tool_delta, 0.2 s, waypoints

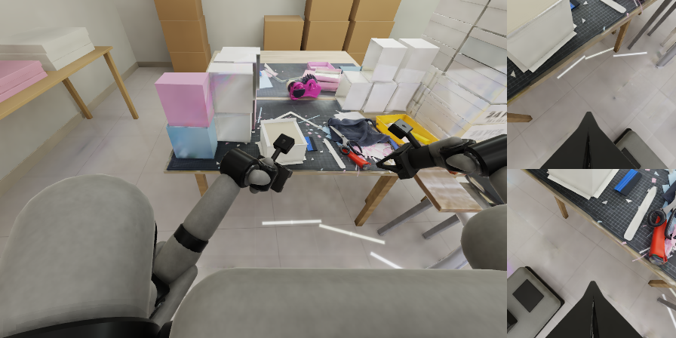R 381 429 437, -42 75 51, 77 0 64, 0. L 83 462 423, 47 70 54, 76 -1 -65, 0. Base. Camera 604, 0 72 70, 100 0 0

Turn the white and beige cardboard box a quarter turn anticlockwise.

R500500500500500500500 L500500500500500500500 B508494508
